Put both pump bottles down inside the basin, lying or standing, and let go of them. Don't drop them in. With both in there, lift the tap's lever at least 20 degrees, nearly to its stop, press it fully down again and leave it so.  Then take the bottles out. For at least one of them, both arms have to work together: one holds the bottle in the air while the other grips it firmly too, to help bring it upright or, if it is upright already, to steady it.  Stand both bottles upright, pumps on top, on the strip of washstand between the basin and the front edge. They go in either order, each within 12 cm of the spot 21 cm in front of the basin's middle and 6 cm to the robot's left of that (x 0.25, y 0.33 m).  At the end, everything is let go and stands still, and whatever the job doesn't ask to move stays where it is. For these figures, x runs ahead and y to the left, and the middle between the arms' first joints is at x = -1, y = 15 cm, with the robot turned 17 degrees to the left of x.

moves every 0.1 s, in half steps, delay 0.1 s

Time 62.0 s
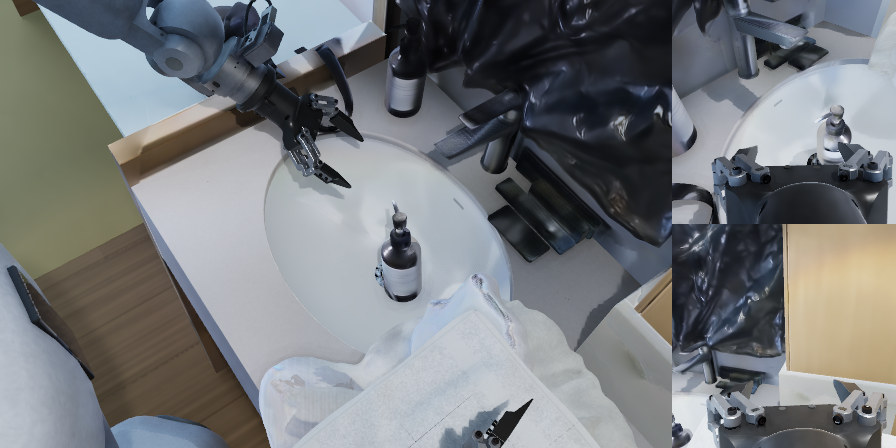C558 R553639283562531573576502435090e452643163 L513695395575564481480495402089e385590416

L497482522502492501500
L497480522502494501500
L497480522502494501500
L496482524502494501500
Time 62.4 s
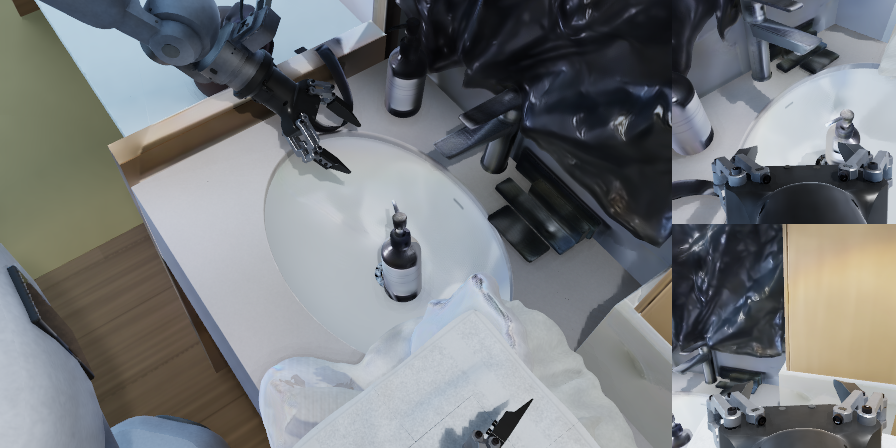C558 R553639283562531573576502435090e452643163 L512692399575565486485496401089e382589416

L499480523502494501500
L499480523502494501500
L497482522
L497484522500494500500
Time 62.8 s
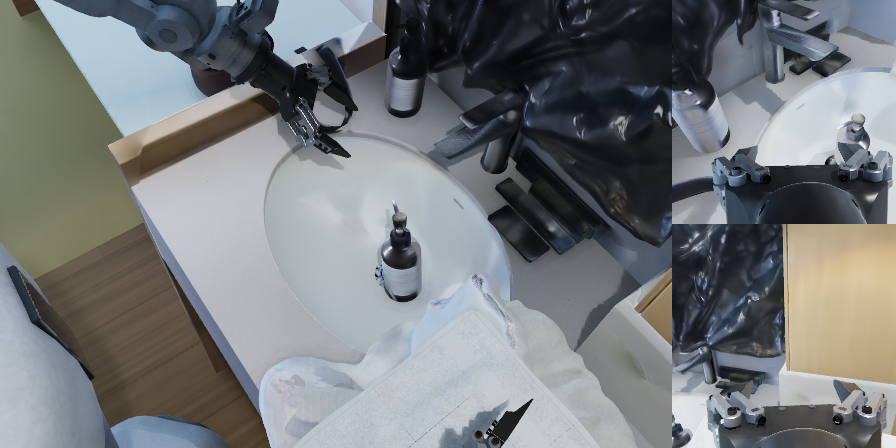C558 R553639283562531573576502435090e452643163 L511688404575566489488497401089e379588415

L498482525502492501500
L498480525502494501500
L498480525502494501500
L497480527502492501500
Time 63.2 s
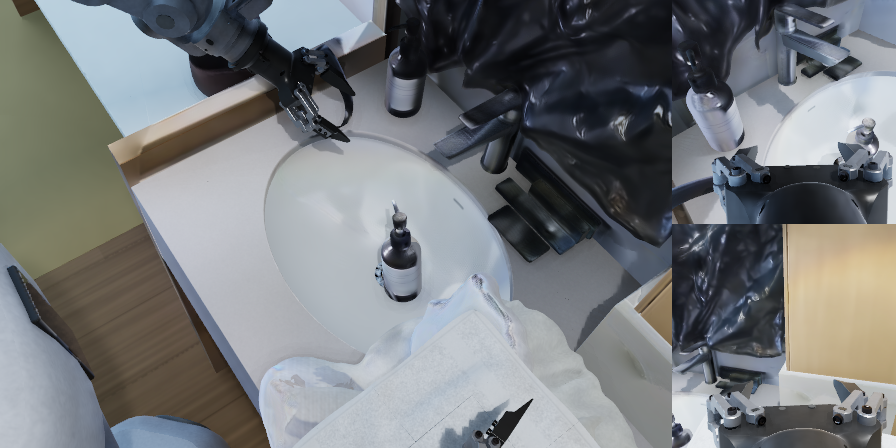C558 R553639283562531573576502435090e452643163 L511685408574566493493497400089e376587414

L498480525502494501500
L496480524502494501500
L497482522e486504500
L500484522500494500500
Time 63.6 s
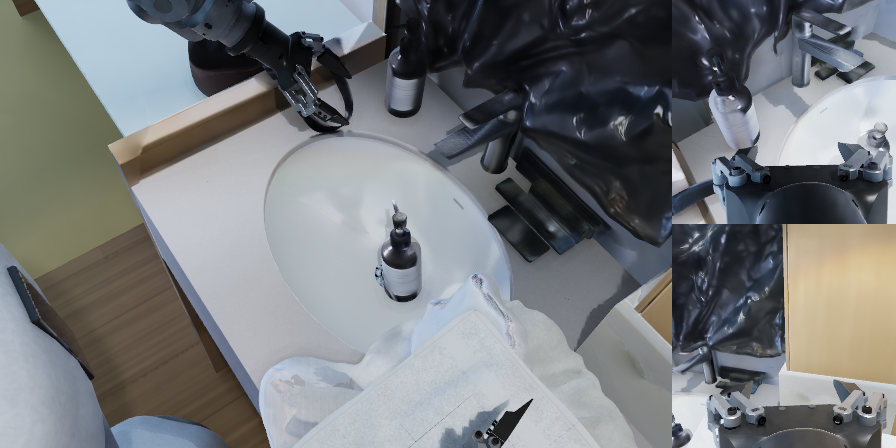C558 R553639283562531573576502435090e452643163 L510681413574567496497498400089e374586413

L503482524502492501500
L505480525502492501500
L505478525502494501500
L504480527502494501500
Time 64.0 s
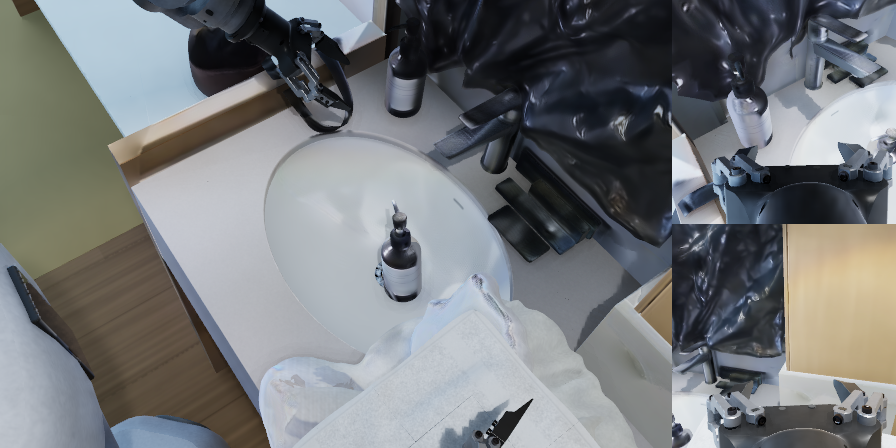C558 R553639283562531573576502435090e452643163 L510678418573568500502498400089e373586413

L505480528502494501500
L505482525502494501500
L510484524502494501500
L515490520500494500500
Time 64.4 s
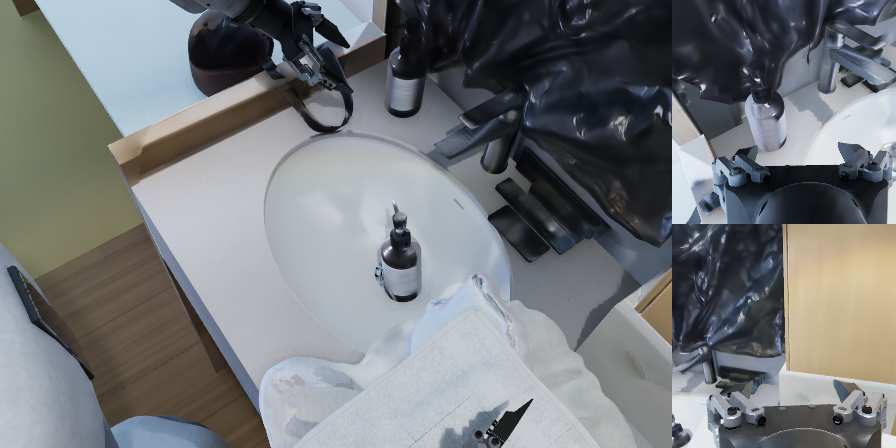C558 R553639283562531573576502435090e452643163 L511675423572569504506499400089e374585413

L515494517500494500500
L513496516
L512494515502496501500
L510496514
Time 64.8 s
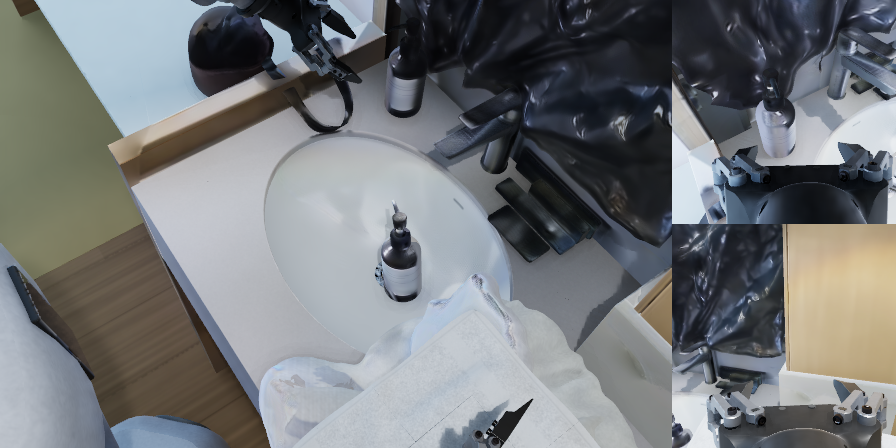C558 R553639283562531573576502435090e452643163 L514674426572569506510499400089e377584413

L511496509500496500500
L509498511
L509498508502498501500e518486495
L509496508502496501500e516484494
